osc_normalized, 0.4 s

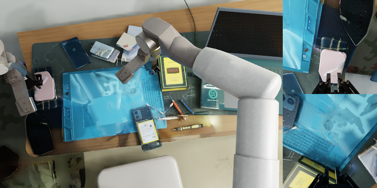R 522 -135 67, 0 -1 -100, 89 46 0, 14. L 530 296 104, 0 0 -100, -17 99 0, 14. Camera 153 -23 969, 30 -6 -95, -21 -98 0

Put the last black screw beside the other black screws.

[-0.033, -0.025, 0.032, 0.002, 0.000, -0.002, 0.61, 0.000, 0.000, 0.000, 0.000, 0.000, 0.000, 0.59]
